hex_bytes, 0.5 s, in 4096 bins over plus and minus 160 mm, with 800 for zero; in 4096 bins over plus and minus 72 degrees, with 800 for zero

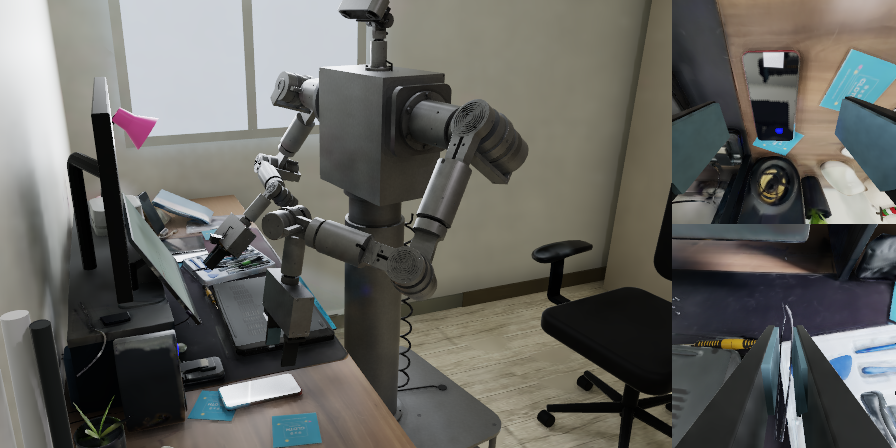R -365 697 1581, -64 70 -31, -42 2 91, 9. L -114 661 1062, -15 99 -7, 44 0 -90, 81. Base. Camera 766, 0 34 94, 100 0 0

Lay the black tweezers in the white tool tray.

5D8D1558F8AA7F775FFFF800800800800800800015800800800
